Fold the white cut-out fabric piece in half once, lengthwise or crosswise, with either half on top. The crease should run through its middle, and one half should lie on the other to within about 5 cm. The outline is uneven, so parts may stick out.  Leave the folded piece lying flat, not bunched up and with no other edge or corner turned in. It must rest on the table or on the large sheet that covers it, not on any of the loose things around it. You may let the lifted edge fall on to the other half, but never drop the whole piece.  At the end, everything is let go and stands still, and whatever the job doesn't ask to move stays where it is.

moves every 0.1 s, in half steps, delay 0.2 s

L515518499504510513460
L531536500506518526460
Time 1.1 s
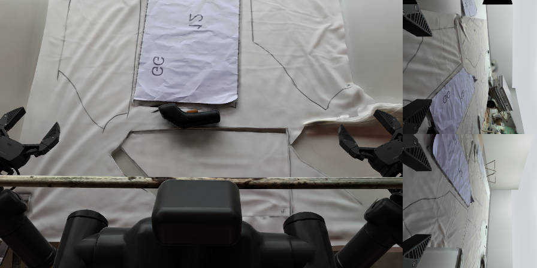C571 R608719341465525590593498537108e582744226 L390724349540525588591503458108e406747233

L537552498505520529460
L538550495505522529460
L537548493505522529460e488486475
L537546493506522530464e482484477
L534546492506520530476
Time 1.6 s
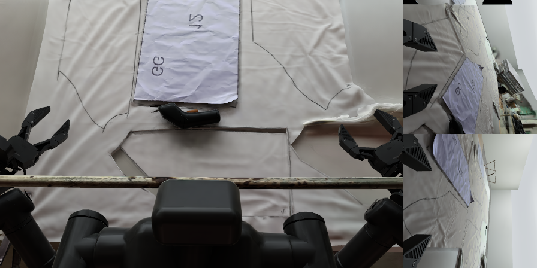C571 R608719341465525590593498537108e582744226 L398732349547529583579528445056e406746229

L536544491505520529489
L537542489505522529500
L536540487506522530500
L535538485506522530500
L537536484506522530500
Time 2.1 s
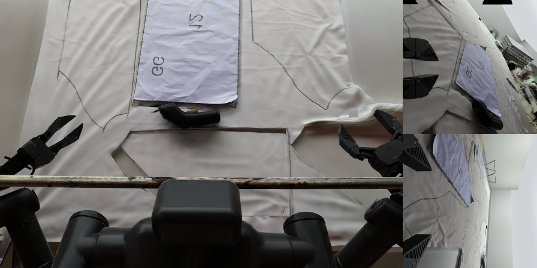C571 R608719341465525590593498537108e582744226 L407742347553538576556551435027e403743225

L536536482506522530500
L536534482508522530500
L533530482508520530500
L535530481505520529500
L538526477506522530500
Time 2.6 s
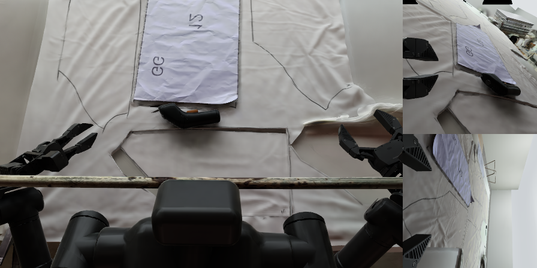C571 R608719341465525590593498537108e582744226 L416751342554549568525568431027e400741224

L538524477508522530500
L537522475508522530500
L536522474508522530500
L537520471508522530500
L537520471508522530500
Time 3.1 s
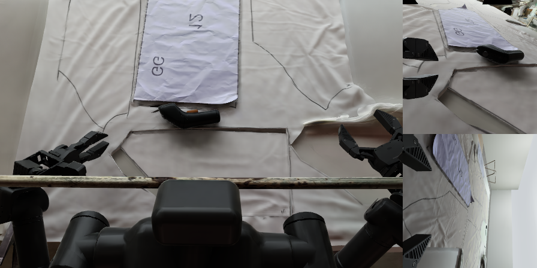C571 R608719341465525590593498537108e582744226 L424758337551560561492575434027e398738222

L535514472507522528500
L530510474505518524500
L525510479505514520500
L516506488503508510500
L513504489502506508500
